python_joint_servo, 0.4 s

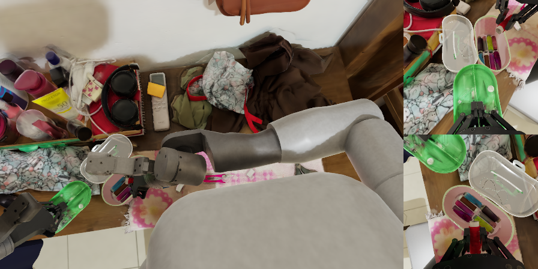R joints 53 4 -91 -100 82 57 -31, 216 211 114, 5 51 -86, 98 -18 -5, 16. L joints -38 116 103 -113 -47 -25 -25, 175 377 119, 42 -54 -73, -78 -62 1, 1. Camera 118 54 896, 24 -3 -97, -12 -99 0
right.servo_j([0.930, 0.075, -1.595, -1.738, 1.435, 1.003, -0.547])
right.gripper.move(0.016)
left.servo_j([-0.663, 2.024, 1.791, -1.978, -0.815, -0.439, -0.441])
left.gripper.move(0.001)

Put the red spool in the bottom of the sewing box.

right.servo_j([0.933, -0.054, -1.582, -1.612, 1.668, 0.949, -0.790])
right.gripper.move(0.008)
left.gripper.move(0.000)
